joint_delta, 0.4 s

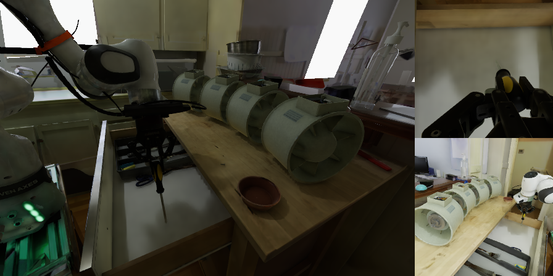R joints -31 -19 6 -163 -38 142 -69, 298 -214 18, -12 -40 -91, -96 28 1, 25. Camera 141 -597 321, 60 66 -45, 75 -66 3

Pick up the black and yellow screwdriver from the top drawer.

R482609544520394554634475
